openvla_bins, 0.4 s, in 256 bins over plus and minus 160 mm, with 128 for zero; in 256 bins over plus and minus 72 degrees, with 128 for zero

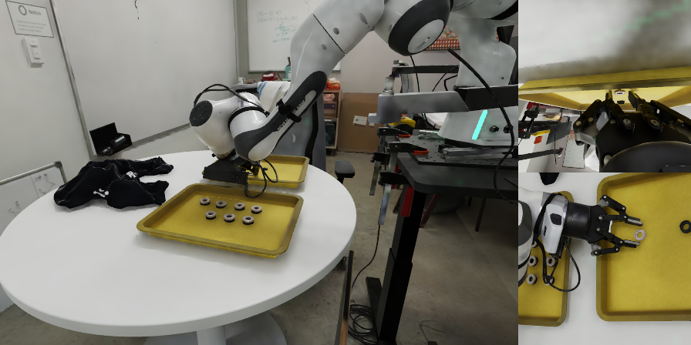R -32 -3 926, 31 40 86, -91 -14 39, 39. Camera 342, -1 -93 -36

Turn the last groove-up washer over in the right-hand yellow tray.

128 128 128 128 128 128 103
